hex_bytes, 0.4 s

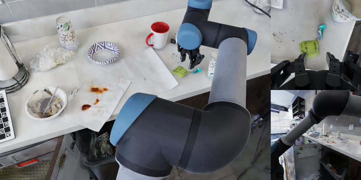R 226 676 667, 5 100 2, 55 -1 -84, 44. Camera 759, 0 80 61, 100 0 0

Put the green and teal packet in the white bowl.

88882683480886A84E6E3
